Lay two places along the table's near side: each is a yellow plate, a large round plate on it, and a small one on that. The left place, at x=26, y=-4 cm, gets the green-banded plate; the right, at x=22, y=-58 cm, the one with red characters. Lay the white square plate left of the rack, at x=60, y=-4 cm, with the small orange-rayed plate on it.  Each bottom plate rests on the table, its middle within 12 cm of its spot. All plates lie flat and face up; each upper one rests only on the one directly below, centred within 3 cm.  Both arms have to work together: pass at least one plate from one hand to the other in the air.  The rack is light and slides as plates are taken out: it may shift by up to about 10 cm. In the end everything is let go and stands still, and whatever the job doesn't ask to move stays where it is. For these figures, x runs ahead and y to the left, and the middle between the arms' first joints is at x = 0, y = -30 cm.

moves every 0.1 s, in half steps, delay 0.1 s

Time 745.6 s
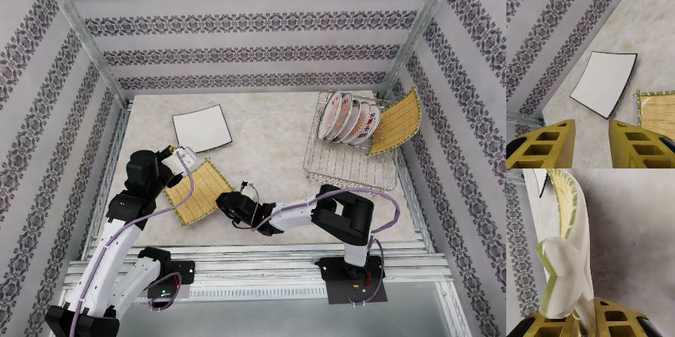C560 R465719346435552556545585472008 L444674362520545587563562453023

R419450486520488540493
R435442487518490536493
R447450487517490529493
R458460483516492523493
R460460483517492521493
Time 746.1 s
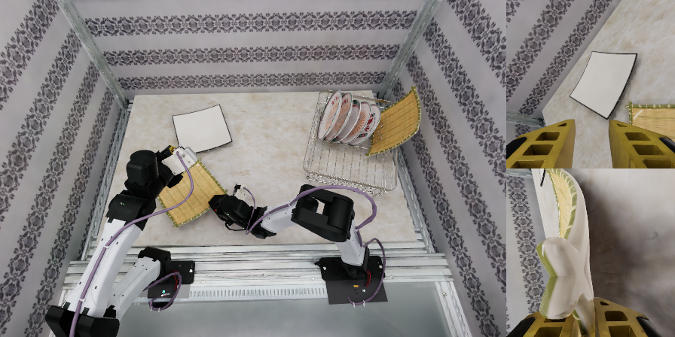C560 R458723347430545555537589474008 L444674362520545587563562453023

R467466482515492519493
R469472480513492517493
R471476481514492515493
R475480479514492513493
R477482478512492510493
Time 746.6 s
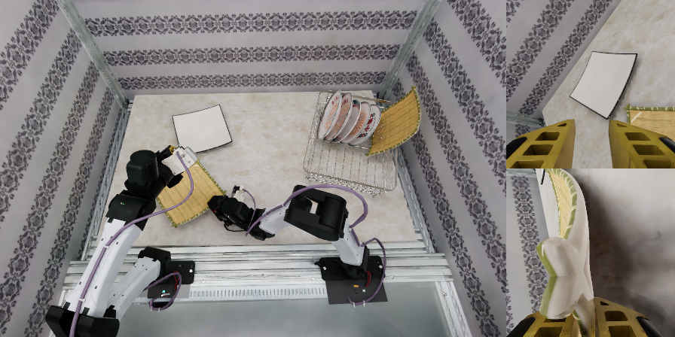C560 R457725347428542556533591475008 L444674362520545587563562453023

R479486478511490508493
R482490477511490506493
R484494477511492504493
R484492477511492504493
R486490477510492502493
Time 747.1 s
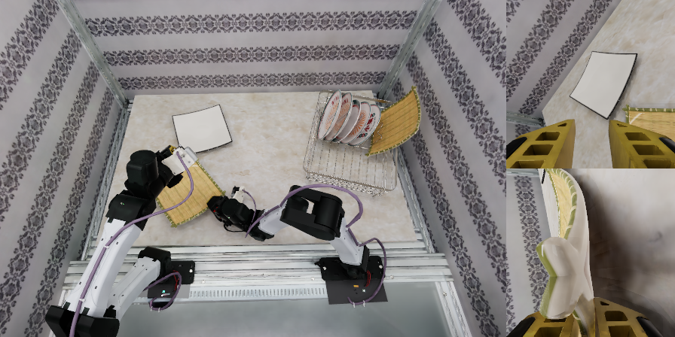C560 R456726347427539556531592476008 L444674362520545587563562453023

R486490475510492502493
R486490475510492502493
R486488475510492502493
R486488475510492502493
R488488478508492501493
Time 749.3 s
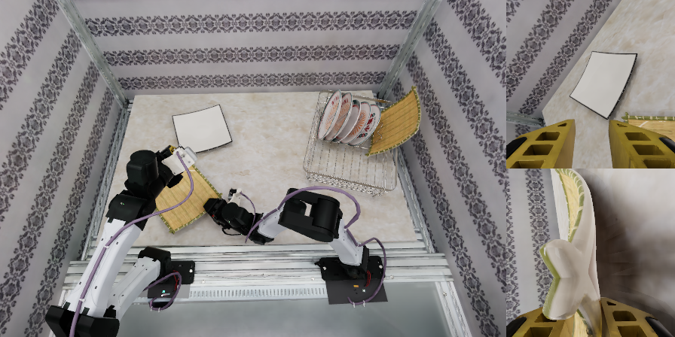C560 R454724344424534555529594482016 L444674362520545587563562453023

R556524467494500485500
R557506465496500487500
R555498465496502489500
R559490474496502485540
R568488479497504481540
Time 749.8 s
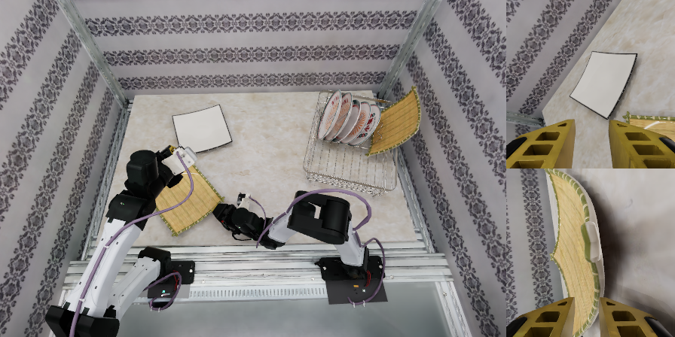C560 R462723338423536553532593482026 L444674362520545587563562453023

R584492484495506471540
R598502486495506461529
R583526490493506458519
R590540493492506452505
R599552493491506446500
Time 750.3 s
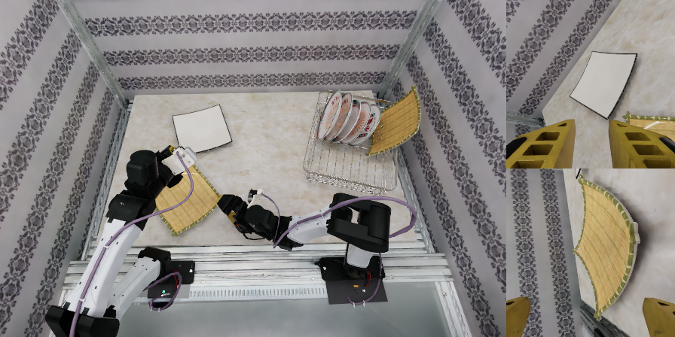C560 R472709335423534554530594483084 L444674362520545587563562453023

R617550494492504440500
R622538499492506442500
R624544499492506440500
R627556493489504435500
R634566490487502433500
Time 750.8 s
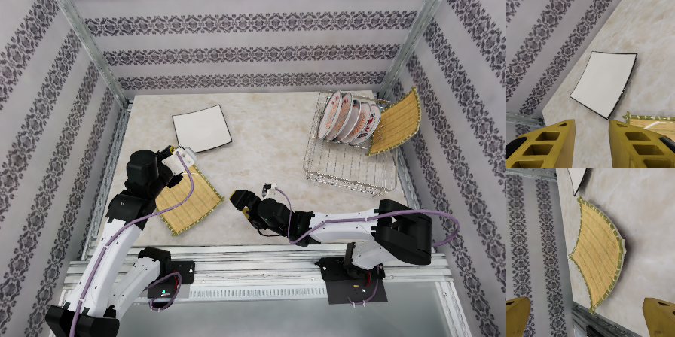C560 R484701336429542556540590483084 L444674362520545587563562453023

R640566490485502433500
R640566486485500433500
R641568482483498434500
R615572479482498440500
R616570477482498442500
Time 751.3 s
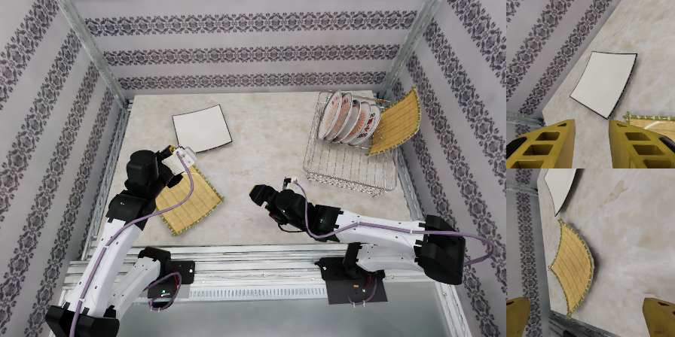C560 R502698338440554559555581482084 L444674362520545587563562453023

R620566476482498442500
R617556478483498446500
R622552476483498448500
R624554473481496446500
R631554472479496446500
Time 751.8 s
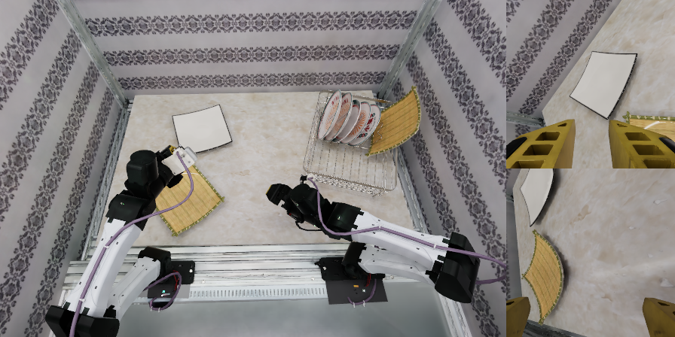C560 R516700339451563559567571480084 L444674362520545587563562453023

R631554470479496446500
R630554465477494445500
R628554463477494447500
R599550458475492455500
R595546455475492457500
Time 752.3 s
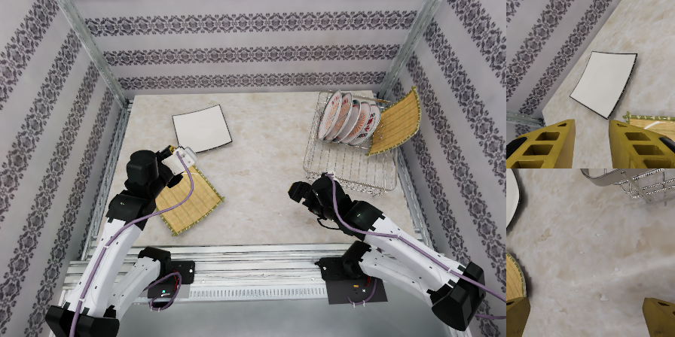C560 R535702342466571561578558477084 L444674362520545587563562453023

R601546456473492457500
R617544459473494457500
R591538457474492465500
R581538451472488465500
R581538451472488465500
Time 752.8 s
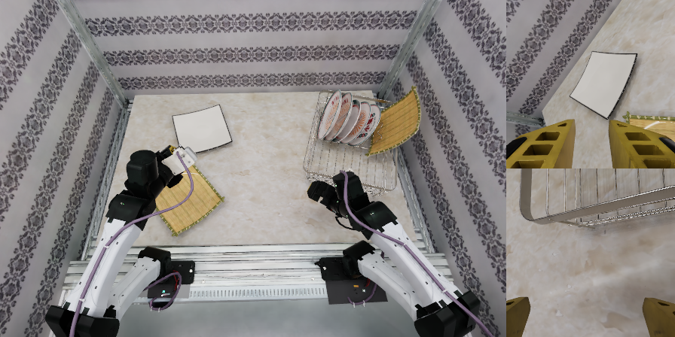C560 R551705343480577561586544473084 L444674362520545587563562453023

R599536454472492465500
R573530452473490471500
R567530451470486473500
R567528453470484475500
R586526458470490473500
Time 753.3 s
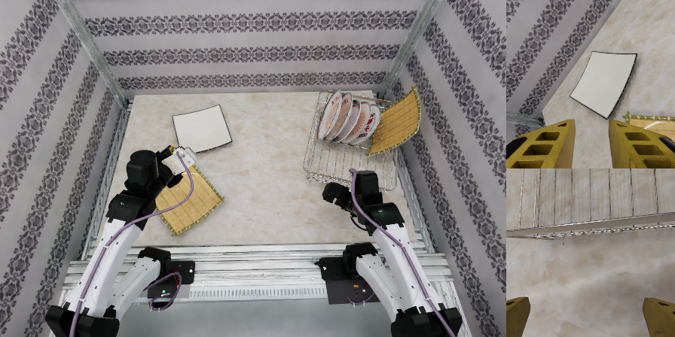C560 R567708344494580560592528471084 L444674362520545587563562453023

R556520457471488479500
R547520463471484481500
R552520468470486483500
R556520471470492485500
R548516482474490487500
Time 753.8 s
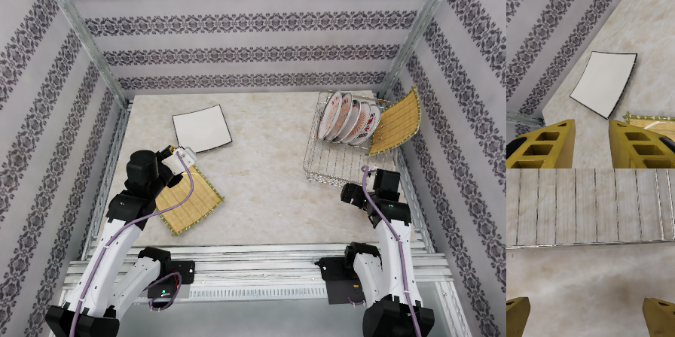C560 R583709343509583556594511468084 L444674362520545587563562453023

R538510494478488488500
R528508505483490493500
R519508509484492499500
R513508520486490502500
R513506529485490504500
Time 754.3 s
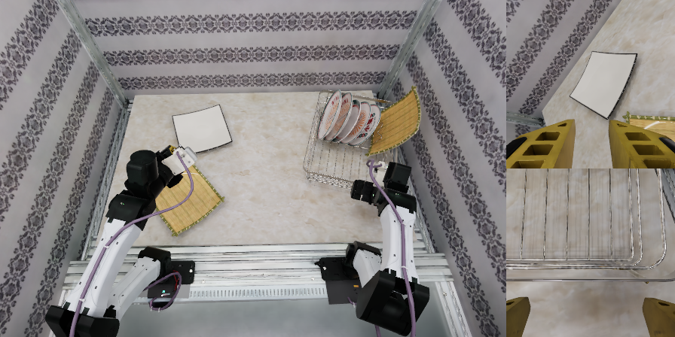C560 R591711348514584552596501472084 L444674362520545587563562453023

R512506535487488506500
R513504543489488506500
R508494536495490505500
R505490541499488504500
R505488539501490504500
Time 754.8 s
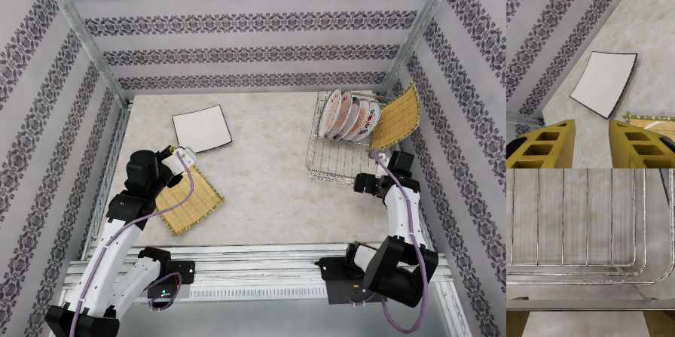C560 R595713354512588546597499475084 L444674362520545587563562453023

R505490539501490506500
R504488535501490506500
R500488533503492507500
R499488528501492506500
R499488528501492506500
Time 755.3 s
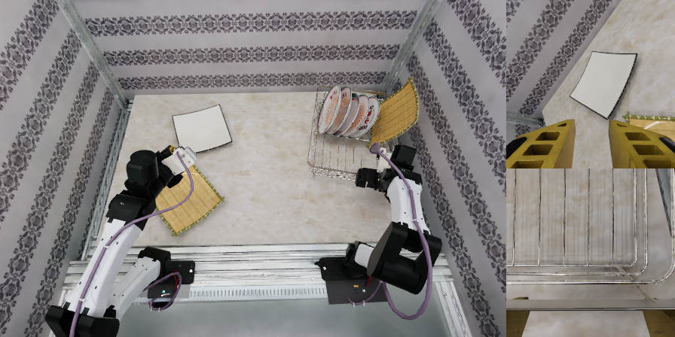C560 R597713359511588546598499478084 L444674362520545587563562453023

R499490528501492506500
R498490524501494506500
R496492524501494506500
R496492522501494506500
R495492519501494506500
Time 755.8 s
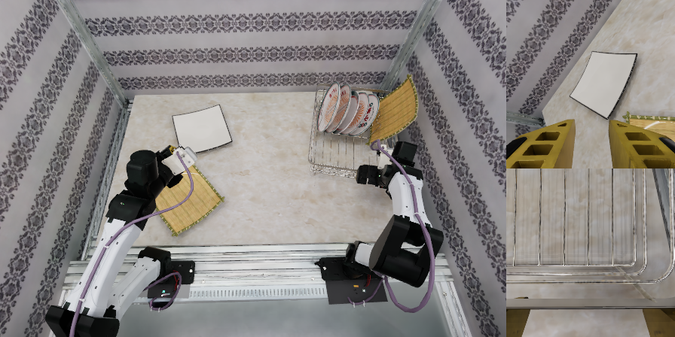C560 R598713362511588547598499480084 L444674362520545587563562453023

R493492515499494506500
R492492511499496508500
R492492511499496508500
R492492509499496508500
R492492509499496508500
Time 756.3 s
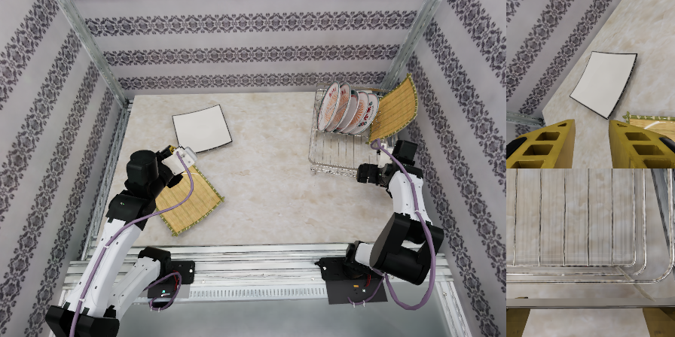C560 R598713363511587547598499480084 L444674362520545587563562453023

R491494507499496508500
R491496503499496506500
R490498496
R493502495
R495502495
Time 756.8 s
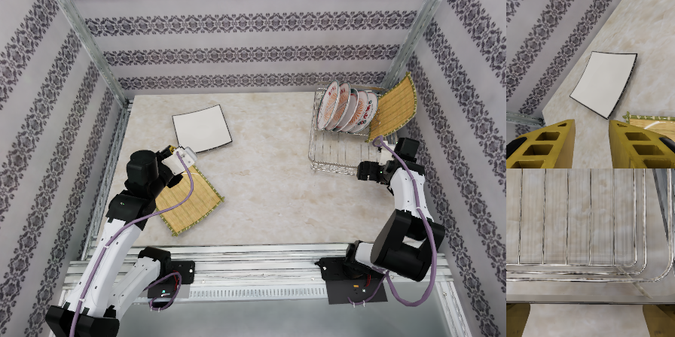C560 R598712364508587548598501481084 L444674362520545587563562453023

R497502495
R497504495
R497504495
R499504496
R497504495
R499504496
R499504496
R499504496
R499504496
R496500487
R496498479
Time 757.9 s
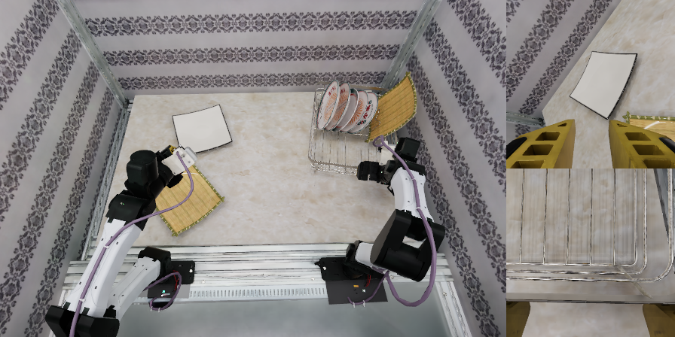C560 R598712364507587548598502482084 L444674362520545587563562453023

R494492464
R490486452
R491480444500504500460
R497484437498508502460
R507478438503514507460
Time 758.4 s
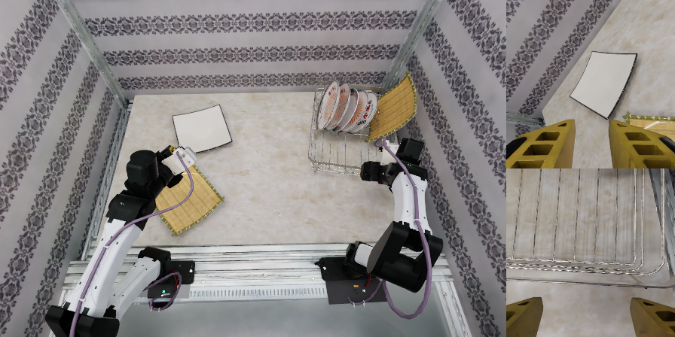C560 R597705362507584554599502485055 L444674362520545587563562453023

R510470441507518509478
R521456461516522511488
R525446482524522512500
R532446512530524513500
R537448533532526512500
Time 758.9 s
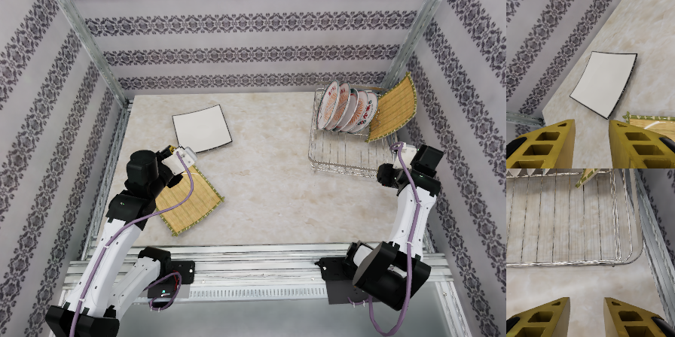C560 R601695357509577564597507477023 L444674362520545587563562453023

R541458554536528512500
R549464567539530511500
R556476575537532510500
R559484579537532510500
R557492579537530510500
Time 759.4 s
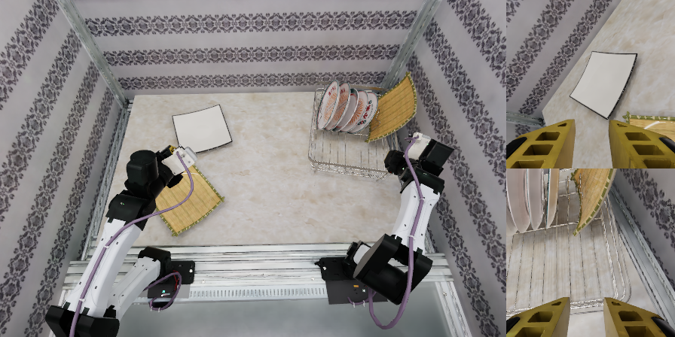C560 R607687368513562577594518470023 L444674362520545587563562453023

R558498577536530512500
R552508574534530512500
R550512574534528512500
R549514571531528509500
R551514568529528509500
